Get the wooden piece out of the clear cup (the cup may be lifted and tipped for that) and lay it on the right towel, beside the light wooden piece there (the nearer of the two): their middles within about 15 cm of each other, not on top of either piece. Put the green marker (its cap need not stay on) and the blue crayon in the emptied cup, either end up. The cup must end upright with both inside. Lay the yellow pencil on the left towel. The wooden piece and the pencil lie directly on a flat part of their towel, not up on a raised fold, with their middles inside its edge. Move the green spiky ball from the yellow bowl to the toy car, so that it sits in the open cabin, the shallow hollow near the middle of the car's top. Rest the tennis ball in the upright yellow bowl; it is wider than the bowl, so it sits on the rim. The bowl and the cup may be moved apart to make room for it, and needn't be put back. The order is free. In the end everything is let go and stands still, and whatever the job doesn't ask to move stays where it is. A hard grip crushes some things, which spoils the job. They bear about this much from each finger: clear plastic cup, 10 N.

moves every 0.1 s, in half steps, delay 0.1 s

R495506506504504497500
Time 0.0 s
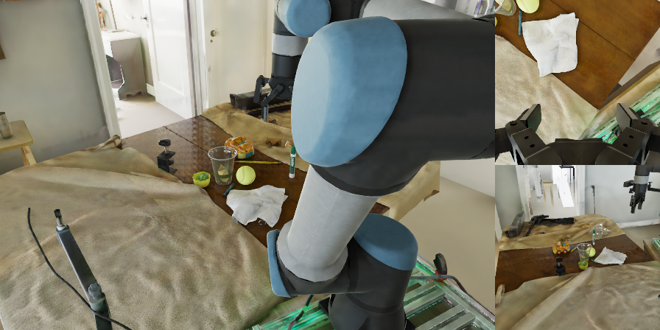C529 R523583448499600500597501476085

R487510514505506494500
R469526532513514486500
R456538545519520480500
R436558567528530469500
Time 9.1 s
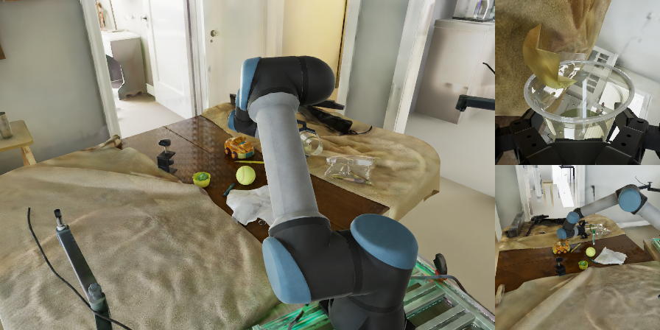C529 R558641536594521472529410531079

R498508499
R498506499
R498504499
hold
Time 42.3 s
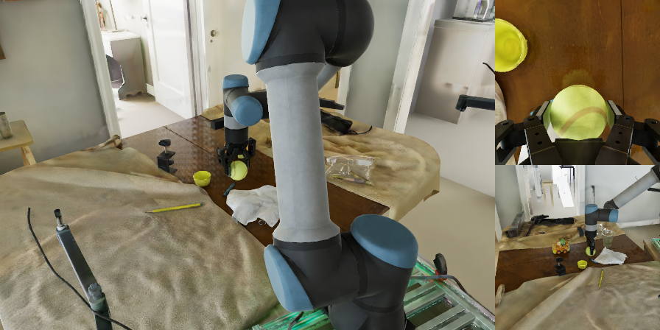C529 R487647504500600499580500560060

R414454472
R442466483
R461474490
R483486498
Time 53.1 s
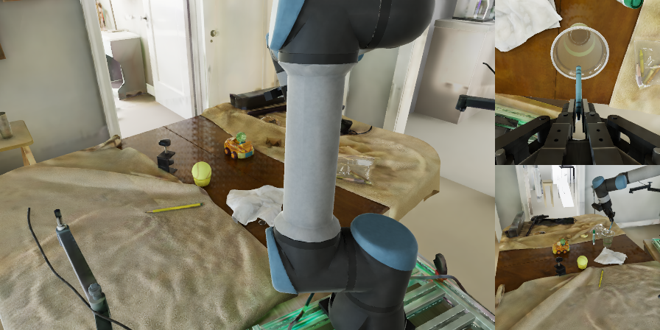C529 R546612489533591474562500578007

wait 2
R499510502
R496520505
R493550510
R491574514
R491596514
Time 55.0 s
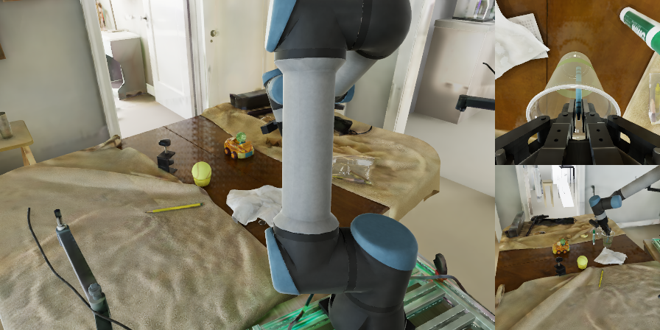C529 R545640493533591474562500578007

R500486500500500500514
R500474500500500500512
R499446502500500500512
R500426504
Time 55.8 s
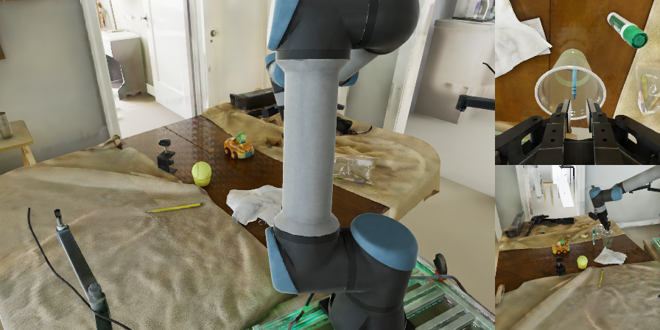C529 R544628497527593477563500577019

R492496590535510539500
R494496581530508534500
R497498556522506524500
R500500538515504516500
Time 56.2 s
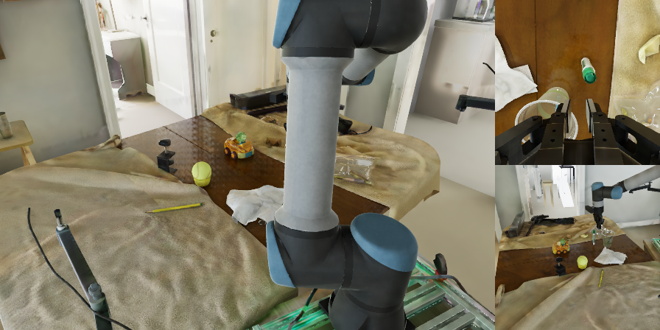C529 R542628513503600497568500573019

R501500516506502505500
R504500506
hold
hold
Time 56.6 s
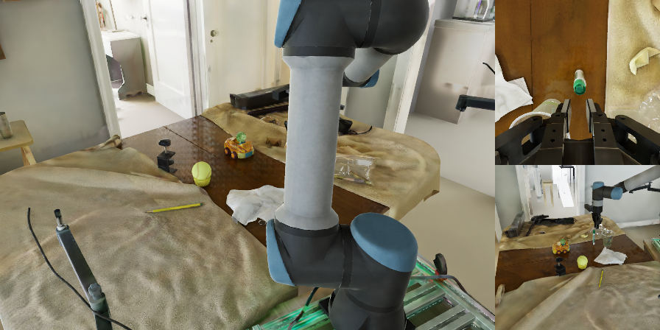C529 R541628515500600500568500573019

hold
R501508503500500500527
R497516505500500500527
R493540510500500500526
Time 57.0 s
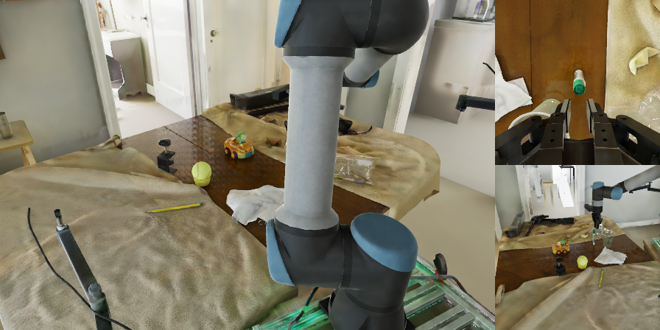C529 R542629516500600500568500573033

R487556514500500500513
R485562513
R486554511
R490540506
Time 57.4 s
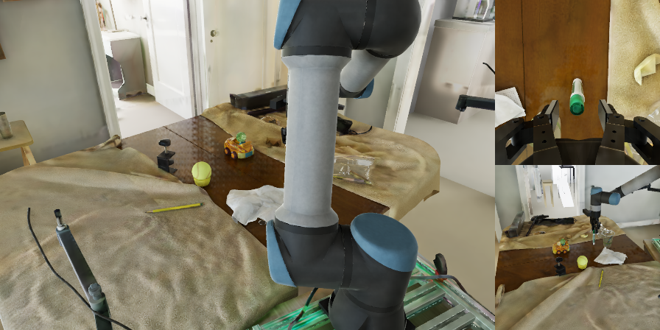C529 R540638518500600500568500573046

R491530505
R495516502
R496508500
hold
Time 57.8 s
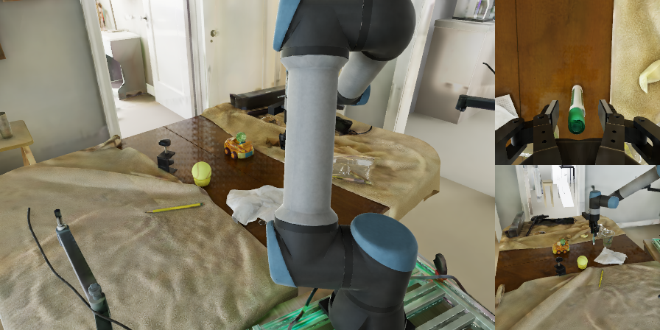C529 R539642519500600500568500573046

hold
hold
R499500497499500502460
R499500497500500500460
R500500500500500500460
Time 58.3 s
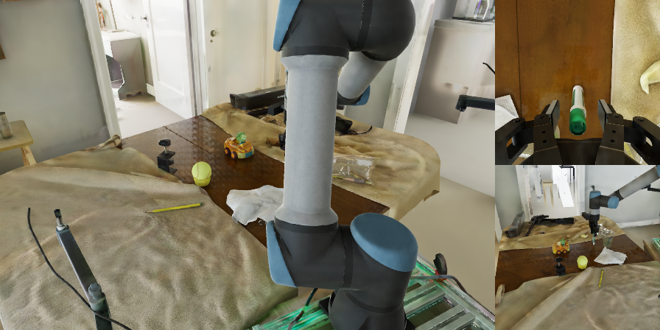C529 R538642519500600500568500573037

R502498501500500500471
R502486501500500500484
R500476500500500500484
R501444503500500500484
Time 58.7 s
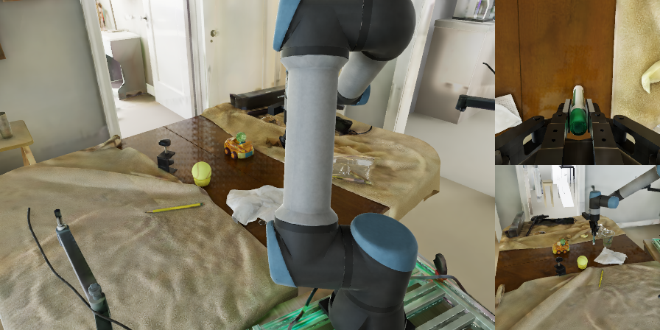C529 R538641518500600499568500573016

R501420503
R502382501
R503364499
R509370478
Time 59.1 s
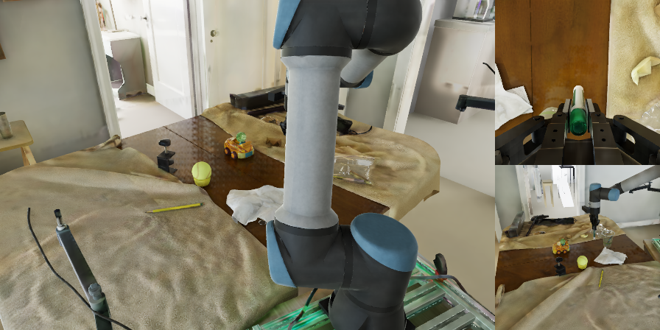C529 R538624518500600499568501573016

R515390456
R526434415
R533462390
R536492384
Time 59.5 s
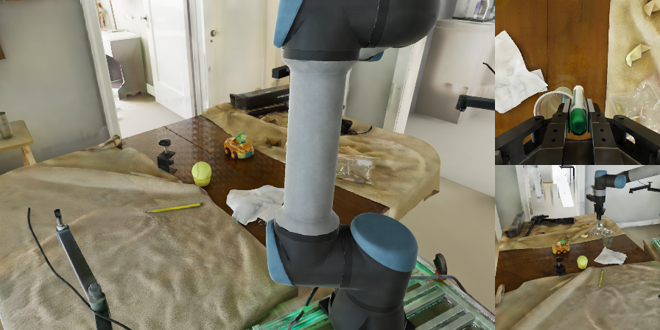C529 R542610505500600499568501573016

R532498398
R522502431
R514500453
R507498481
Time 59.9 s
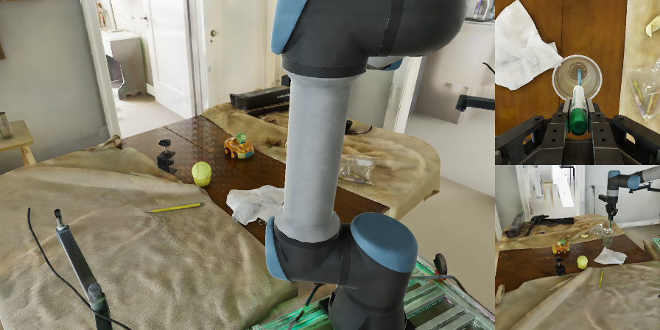C529 R546610491500600499568501573016

R504498491
R504498500
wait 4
R493510505
R485520508
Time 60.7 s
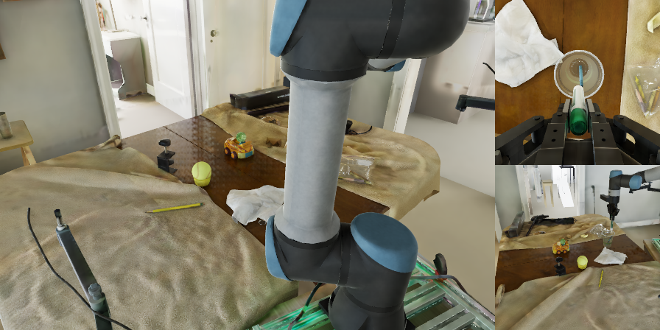C529 R546610489500600500568500573016

R472552513
R465578512
R472598507
R483598498
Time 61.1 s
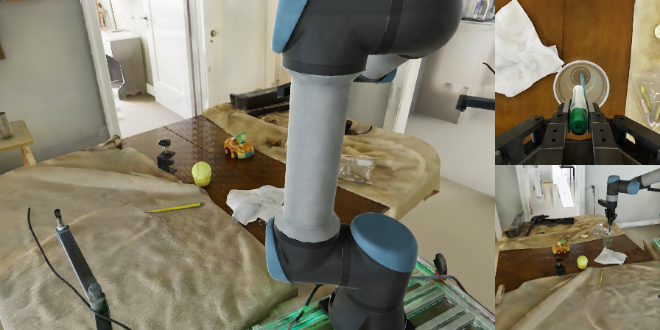C529 R542622492500600500568500573016

R494584495
R494572495
R496554498
R496546498
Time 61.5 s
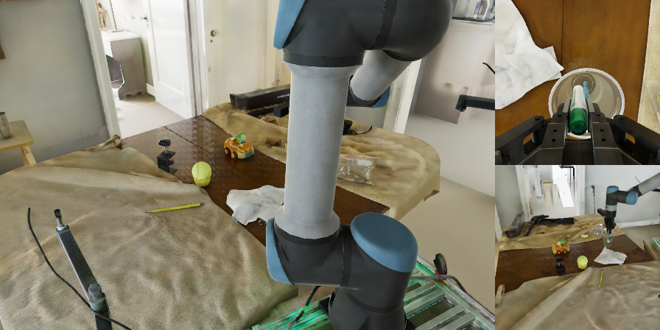C529 R541634491500600500568500573016

R496524498
R496512498
R496504498
R498504499
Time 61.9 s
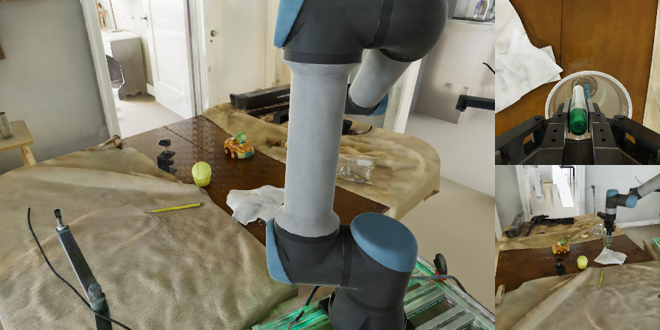C529 R541638491500600500568500573016

hold
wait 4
R499486502500500500514
R499472502500500500511
R500440500502500501511
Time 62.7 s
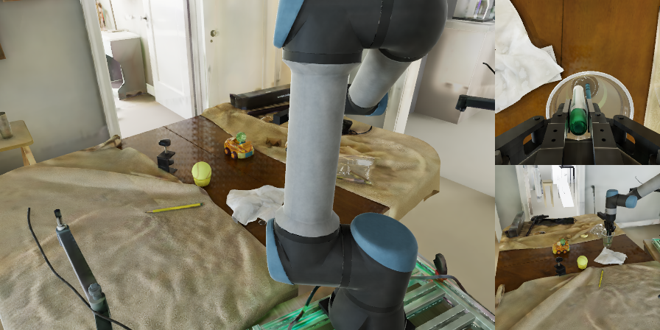C529 R541636491500600499568501573023

R501420498
R514398489
R526394479
R539390470
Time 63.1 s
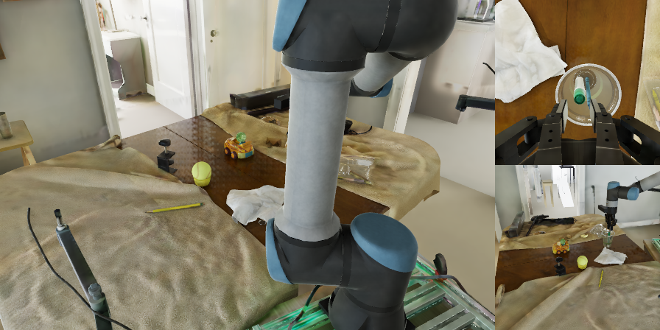C529 R542621488500600499568501573027

R541394466
R533420474
R522444482
R512474494
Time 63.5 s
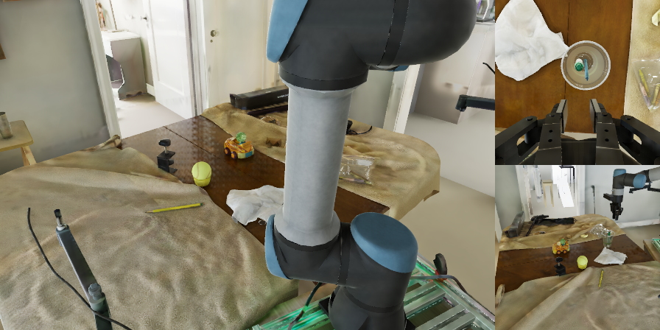C529 R548606483499600499568501573027

R507486499
R504496502
R502496501
R502496501
hold
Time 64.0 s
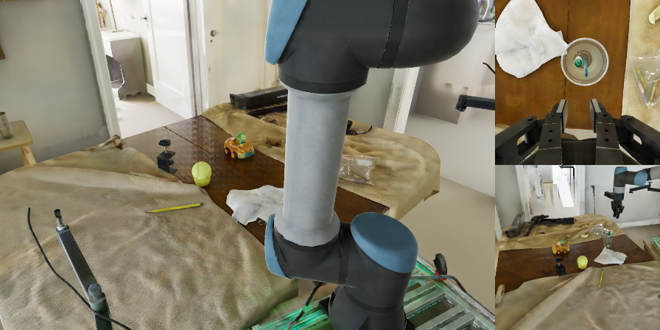C529 R549605483500600500568500573027

hold
hold
hold
hold
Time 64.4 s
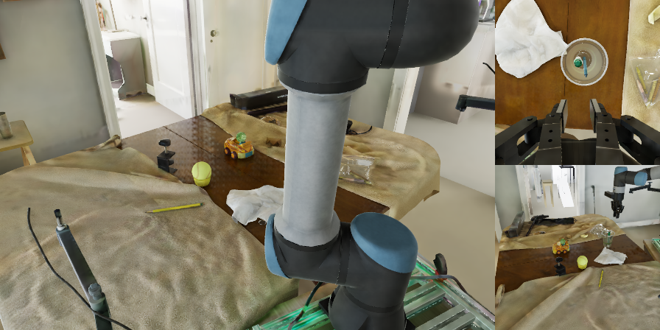C529 R549605483500600500568500573027

hold
hold
hold
hold
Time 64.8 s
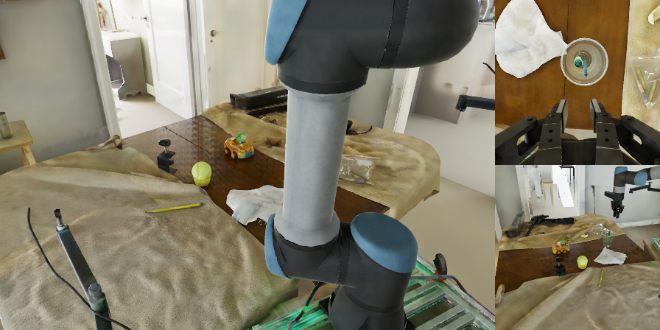C529 R549605483499600500568500573027

hold
hold
hold
hold
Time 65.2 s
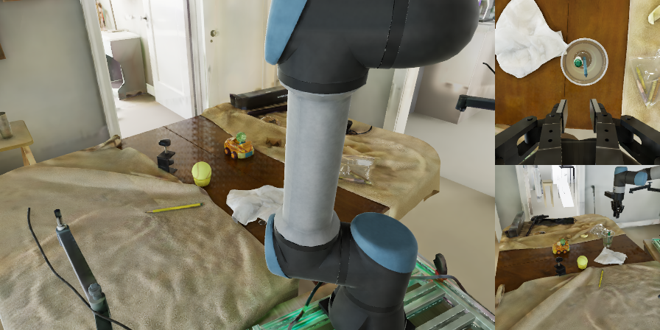C529 R549605483499600500568500573027

done
